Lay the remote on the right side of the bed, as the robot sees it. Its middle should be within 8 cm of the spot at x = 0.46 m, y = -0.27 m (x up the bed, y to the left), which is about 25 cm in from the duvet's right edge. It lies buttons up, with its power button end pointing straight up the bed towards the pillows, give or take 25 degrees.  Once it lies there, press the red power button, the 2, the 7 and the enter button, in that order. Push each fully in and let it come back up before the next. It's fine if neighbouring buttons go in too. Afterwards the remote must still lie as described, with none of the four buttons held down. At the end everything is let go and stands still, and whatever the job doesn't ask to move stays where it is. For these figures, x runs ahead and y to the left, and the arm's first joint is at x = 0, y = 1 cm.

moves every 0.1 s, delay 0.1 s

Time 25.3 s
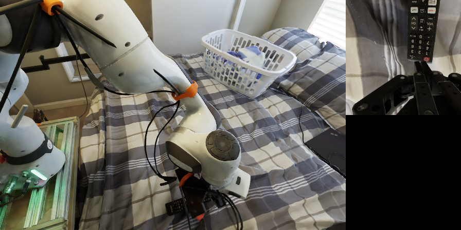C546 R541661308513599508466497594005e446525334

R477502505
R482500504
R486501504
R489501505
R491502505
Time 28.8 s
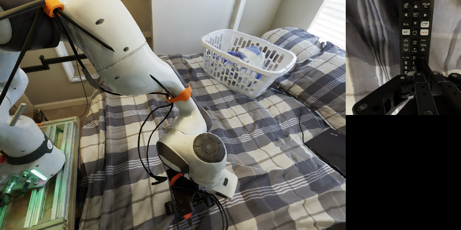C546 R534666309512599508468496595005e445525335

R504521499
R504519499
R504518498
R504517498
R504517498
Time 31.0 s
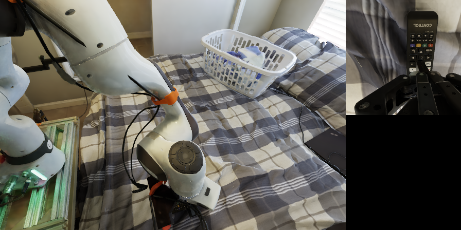C546 R520664301511599508468496595000e439518332

hold
R500501500
R502503500
R503503500
R503503500
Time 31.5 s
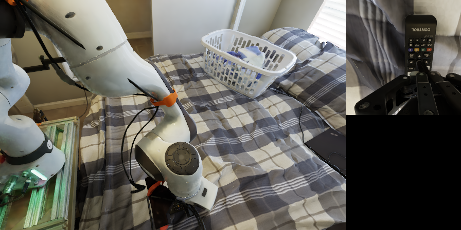C546 R519666302511599508468496595000e439518331

R503502499
R503502498
R504501498
R504501498
R503501499
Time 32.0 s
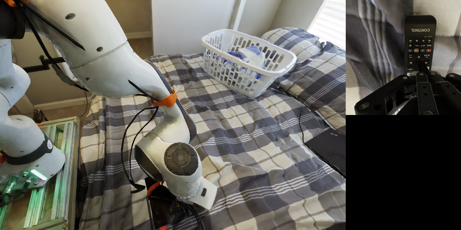C546 R519666302511599508468496595000e439519331

R503501499
R503501500
R503501500
R503500500
R502500500
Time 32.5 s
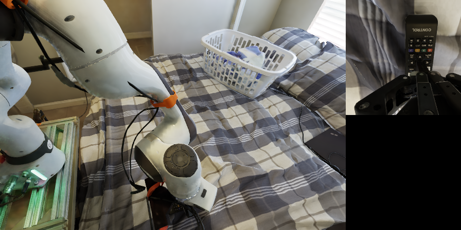C546 R519666302512599509468495595000e440519330

hold
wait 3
R500504500
R500508500
R500512501
R500515501
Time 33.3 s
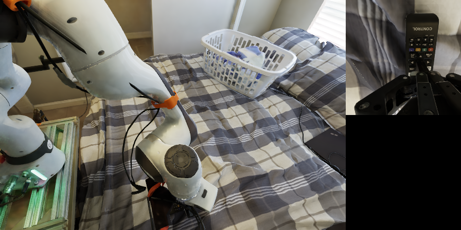C546 R520667302512599509468495595000e440519330

R500515501
R499515503
R499514504
R498514504
R498514505
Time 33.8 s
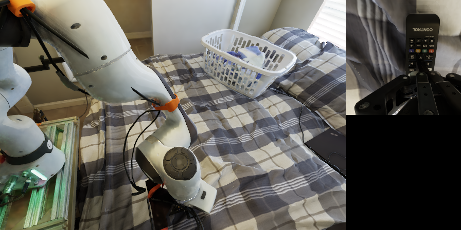C546 R520669301513599509468495595000e441520329

R498513505
R498498505
R498483505
R498472505
R497462505
R495466505
R492474505
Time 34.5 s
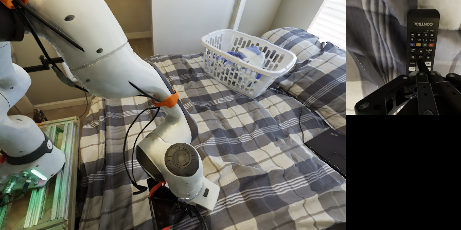C546 R522664301514599508467497594000e439518330

R489484505500501503500
R486491505500501504500
R486494505500500504500
R489494505
R493494503
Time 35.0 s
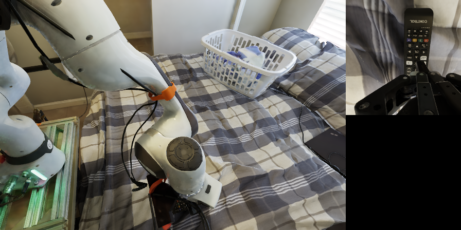C546 R521660302512599509467496594000e436516331

R496495501
R499497500
hold
hold
R501502500
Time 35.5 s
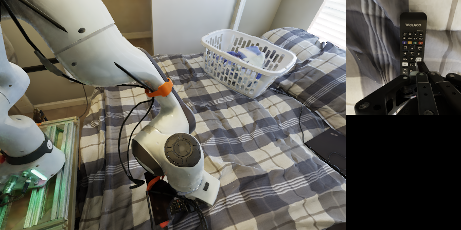C546 R519658303511599509468495594000e434514331

R501502500
R501502500
R502502500
R502502500
R502502500
R502502500
R502502500
R502479499499500500540
R502457499499500500540
R501435500500501499540
R500419502501501499540
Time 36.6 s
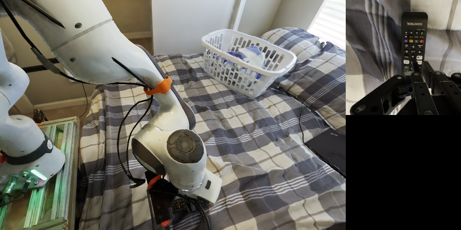C546 R520654302511599507467497594016e432513332

R497436503502501499540
R495458503502501499540
R494482502501501500540
R493497502500501501540
R494502502500500501532
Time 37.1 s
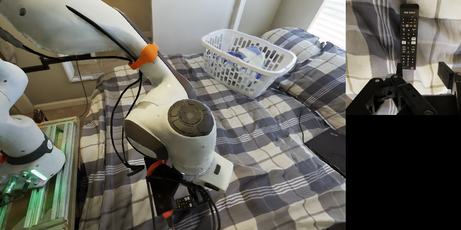C546 R521636302512599508468496595059e421506332

R496501501500500500524
R498499500500500500515
R500498499500500499507
R500497499
R500497500
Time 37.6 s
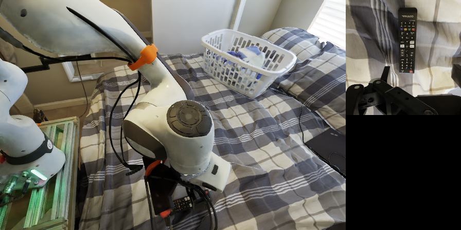C546 R519637303511599508468496595087e421506332

R501497500
R500498501
hold
hold
hold
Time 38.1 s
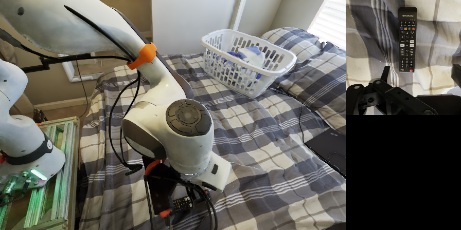C546 R519636303512599508468496595087e420505332

hold
hold
hold
hold
hold
hold
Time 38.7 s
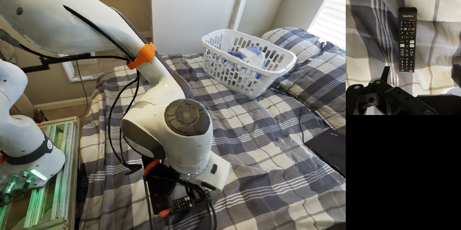C546 R519636303512599508468496595087e420505332

hold
hold
hold
hold
hold
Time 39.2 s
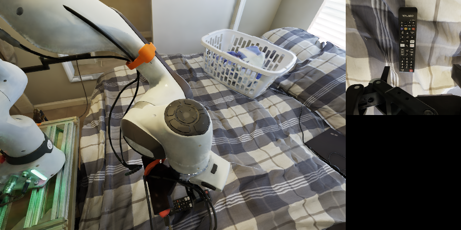C546 R519636303512599508467496594087e420505332

hold
hold
hold
hold
hold
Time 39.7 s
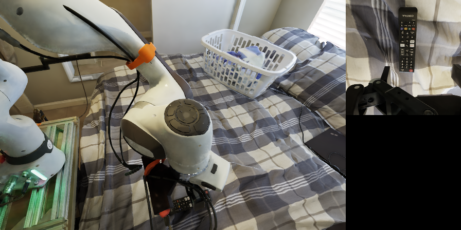C546 R519636303512599508467496594087e420505332

done
